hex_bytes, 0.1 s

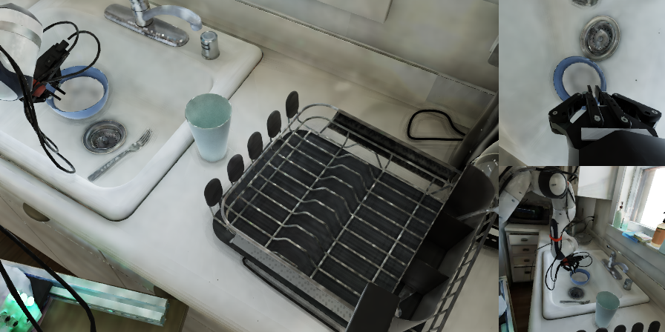R -495 843 794, 20 93 31, -55 36 -75, 15. Camera 756, 0 83 56, 100 0 0

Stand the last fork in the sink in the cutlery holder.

89A7A27B579D86795AB32
